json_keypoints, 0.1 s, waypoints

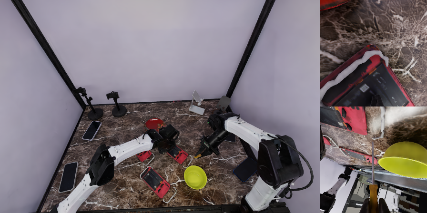R 235 -220 132, -34 65 -68, -66 -68 -32, 11. L 342 -89 22, 27 -32 -91, 20 -90 38, 0. Camera -63 -41 826, 68 0 -73, -3 -100 -3
{"right": {"points": [275.8, -298.0, 213.8, 245.7, -209.3, 137.3, 225.2, -230.2, 127.3]}, "left": {"points": [309.4, -50.2, 131.1, 343.5, -98.1, 26.0, 339.6, -80.0, 18.4]}}

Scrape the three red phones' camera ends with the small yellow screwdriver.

{"right": {"points": [275.6, -297.8, 212.2, 241.5, -212.8, 133.9, 228.4, -226.5, 127.4]}, "left": {"points": [307.9, -43.9, 110.9, 336.7, -82.7, 0.6, 332.2, -64.2, -5.3]}}
